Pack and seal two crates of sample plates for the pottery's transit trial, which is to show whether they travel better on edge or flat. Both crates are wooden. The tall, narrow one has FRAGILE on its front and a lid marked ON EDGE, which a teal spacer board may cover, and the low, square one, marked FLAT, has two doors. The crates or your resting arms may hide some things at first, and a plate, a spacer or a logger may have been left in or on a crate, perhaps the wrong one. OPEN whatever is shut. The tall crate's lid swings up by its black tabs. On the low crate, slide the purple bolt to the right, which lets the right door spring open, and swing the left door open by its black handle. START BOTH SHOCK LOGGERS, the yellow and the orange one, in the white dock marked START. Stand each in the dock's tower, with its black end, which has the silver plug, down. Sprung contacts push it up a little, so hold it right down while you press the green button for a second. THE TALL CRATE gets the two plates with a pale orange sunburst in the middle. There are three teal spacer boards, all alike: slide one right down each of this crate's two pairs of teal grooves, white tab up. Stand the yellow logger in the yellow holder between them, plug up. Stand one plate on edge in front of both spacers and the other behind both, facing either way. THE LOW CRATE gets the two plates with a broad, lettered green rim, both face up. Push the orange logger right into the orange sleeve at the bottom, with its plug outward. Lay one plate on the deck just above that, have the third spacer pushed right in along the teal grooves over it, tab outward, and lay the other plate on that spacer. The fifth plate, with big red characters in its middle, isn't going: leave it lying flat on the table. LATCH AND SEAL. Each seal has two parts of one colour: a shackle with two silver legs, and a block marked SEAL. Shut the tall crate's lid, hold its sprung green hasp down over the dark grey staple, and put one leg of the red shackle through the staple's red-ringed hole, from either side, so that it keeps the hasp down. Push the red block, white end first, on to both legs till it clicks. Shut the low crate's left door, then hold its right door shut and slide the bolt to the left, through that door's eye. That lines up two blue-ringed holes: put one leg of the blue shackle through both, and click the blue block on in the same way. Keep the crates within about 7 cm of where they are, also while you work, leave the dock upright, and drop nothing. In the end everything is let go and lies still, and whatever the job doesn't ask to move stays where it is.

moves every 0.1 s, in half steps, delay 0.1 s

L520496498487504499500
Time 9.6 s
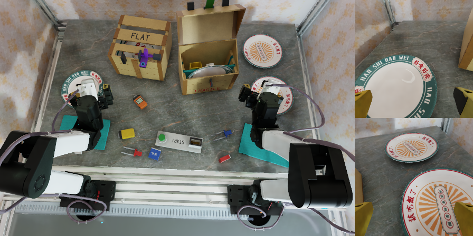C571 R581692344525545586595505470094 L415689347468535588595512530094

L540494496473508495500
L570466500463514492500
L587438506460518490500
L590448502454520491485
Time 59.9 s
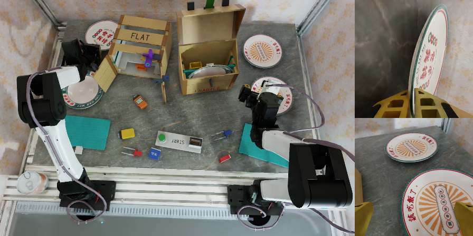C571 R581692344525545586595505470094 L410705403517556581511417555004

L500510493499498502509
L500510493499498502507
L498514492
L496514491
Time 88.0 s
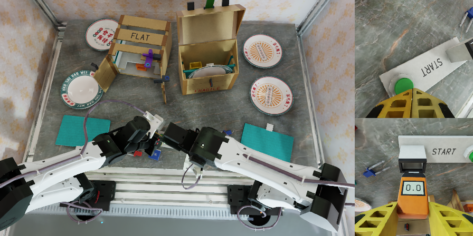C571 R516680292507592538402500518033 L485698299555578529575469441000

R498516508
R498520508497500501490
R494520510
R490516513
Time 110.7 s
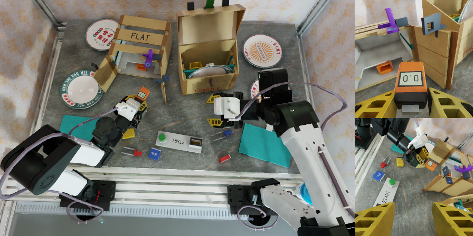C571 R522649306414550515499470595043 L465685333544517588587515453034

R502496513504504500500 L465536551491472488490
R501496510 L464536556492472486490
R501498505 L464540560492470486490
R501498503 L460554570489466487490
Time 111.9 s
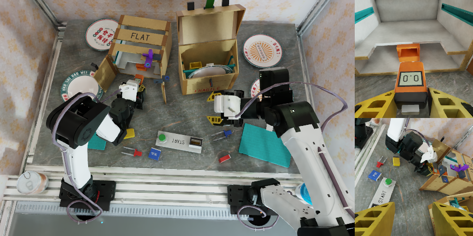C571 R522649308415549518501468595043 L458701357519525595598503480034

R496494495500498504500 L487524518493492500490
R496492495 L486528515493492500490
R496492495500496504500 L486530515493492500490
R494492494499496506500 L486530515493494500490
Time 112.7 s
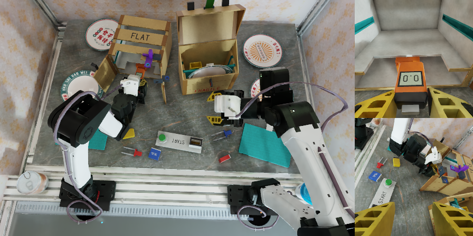C571 R522648307414548517501468595043 L460698361518521596598502481034

R498494496 L485534502489494503490
R498496499 L485534502490494501490
L485532502492494502490
L486530501492496502490
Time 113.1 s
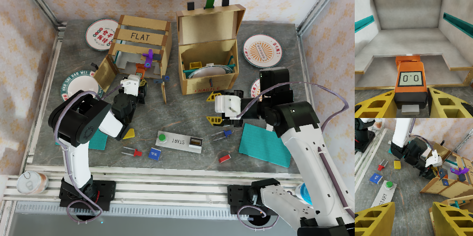C571 R522648307413546516500468595043 L460699362517522596598502482034

L488522500493496500490
L493510500
hold
hold
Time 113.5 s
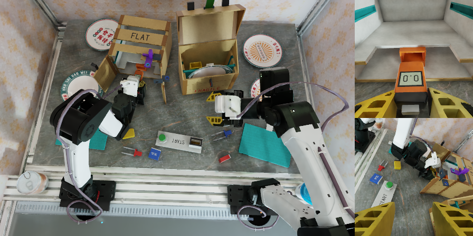C571 R522648307413546516500468595043 L458703362515525596599502484034

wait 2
L503498507
L504496512503502499490
L504498512
L503500514504502500490
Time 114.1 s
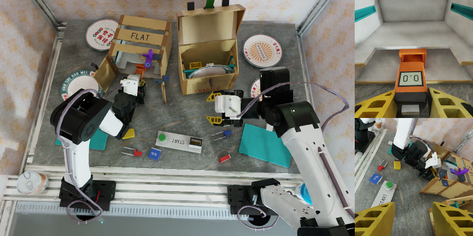C571 R522647307413546516500468595043 L458702363515525596599502484034

L506498513
L509494512505504499490
L508490510505504499490
L507490504504504500490
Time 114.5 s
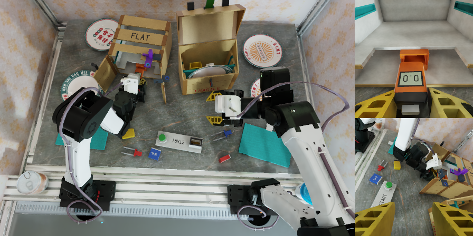C571 R522647307413546516500468595043 L458703365514524596599501485034

L506490501
L506490501
L506492501
L506490501
L506490501
L505492499
L504492500
L504492500
L504494500
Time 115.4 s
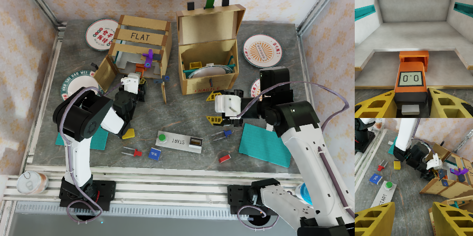C571 R522647307413546516500468595043 L458703365515524596599502485034

L503496499
hold
hold
hold
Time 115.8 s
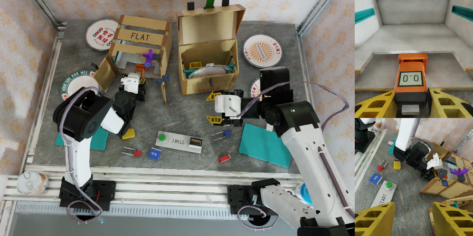C571 R522647307413546516500468595043 L458702365515522596599502484034

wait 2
L501508505497500501490
L503514511495500504490
L504516521493500503490
L504520528493502503490
L503518537492502502490
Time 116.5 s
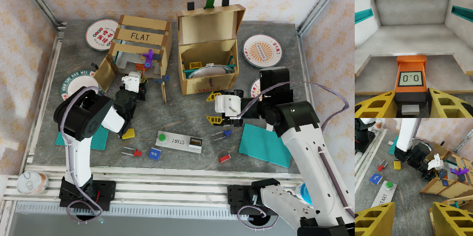C571 R522647307413546516500468595043 L459702367516522596599502484034

L503522537492502502490
L501522529489502503490
L504512533496502500490
L503500537498500499490
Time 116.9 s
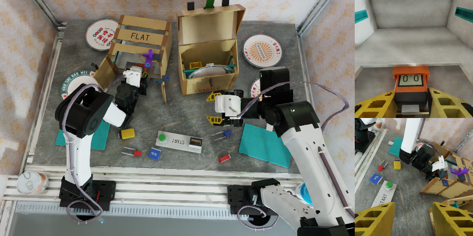C571 R522647307413546516500468595043 L460702373517522596598501483034

L500502531
L499502518
L499502513
L497502512
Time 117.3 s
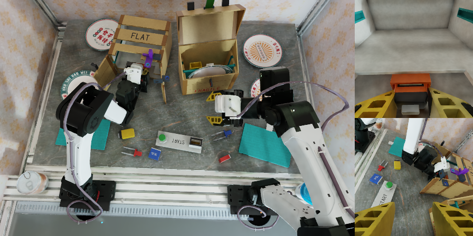C571 R522647307413546516500468595043 L461702376517522596598501482034

L499502513
L499502513
L499502513
L497502512
L499502513498500499514
L499502513498500499508
L497502512498500499507
L495502513
L496502511
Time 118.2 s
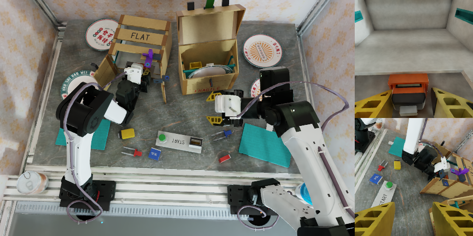C571 R522647307413546516500468595043 L461702376518522596598501481042

L495502513
L493480484503496499500
L492460455507494500500
L489460426505496503500
L487458406503500507500
L496456432507500504500
L505448438510508511500
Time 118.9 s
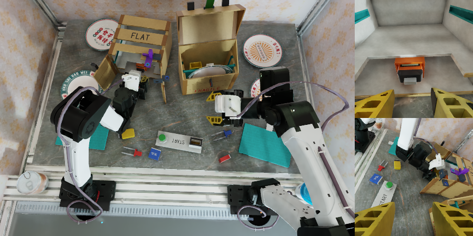C571 R522647307413546516500468595043 L460701366518524595598503480042

L507444434511512516500
L510440422510518522500
L519434418511522525500
L525440415509526528500
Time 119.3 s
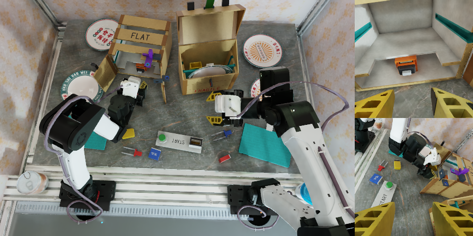C571 R522647307413546516500468595043 L460694357522521595596511475042

L525460415503524530500
L528476412498526534500
L529488410493526538500
L523498418490524536500
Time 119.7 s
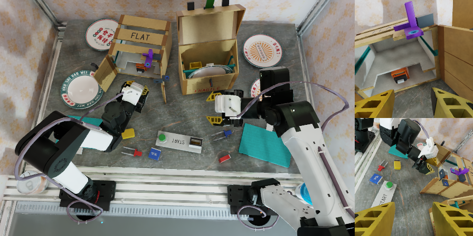C571 R522647307413546516500468595043 L465683346531517593591524465042

L531496418486524543493
L536500417482524550493
L553496415480528553492
L561488425479528555495
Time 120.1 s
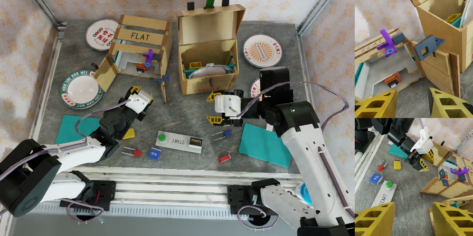C571 R522647307413546516500468595043 L473675335542522588580537452035

L565498450475526550495
L563512465472524546500
L550528474471520541500
L554538492468520534500
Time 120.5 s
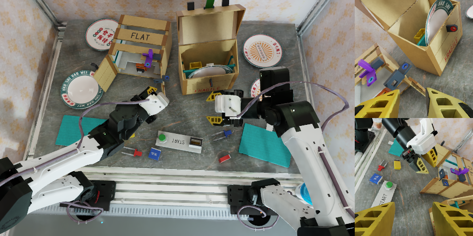C571 R522647307413546516500468595043 L486666330550534579564547439030

L559544507465520528500
L563538519463520522500
L558532528464516513500
L549528532465512507500
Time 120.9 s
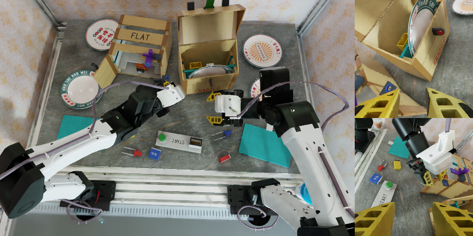C571 R522647307413546516500468595043 L499668334554548569553544428030

L536530533466508505500
L526530523470504503500
L520522514477502503500
L511516509483502501500
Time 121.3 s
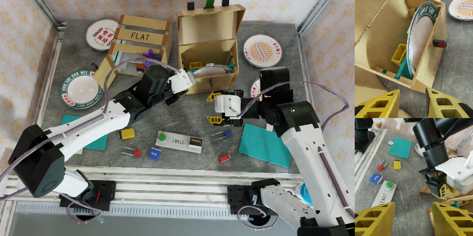C571 R522647307413546516500468595043 L506668342556555562550538422030

L508512510487500502500
L504510509488500500500
L503512507490500501500
L501512505490500501500
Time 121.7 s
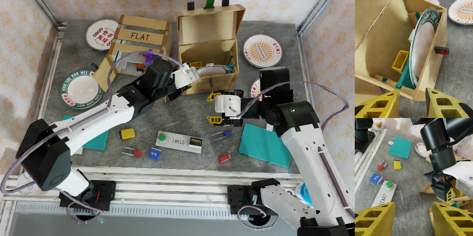C571 R522647307413546516500468595043 L509667345558555560549536421030

L503512507490498501500
L503512507490498501500
L501512505492498502500
L497514501492498502500
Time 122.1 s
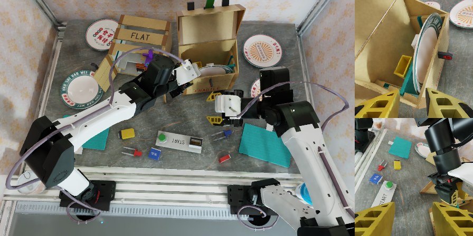C571 R522647307413546516500468595043 L510666348559554560549535420030

L495516497491498504500
L494516494491498504500
L494518494491498504500
L494518494491498504500
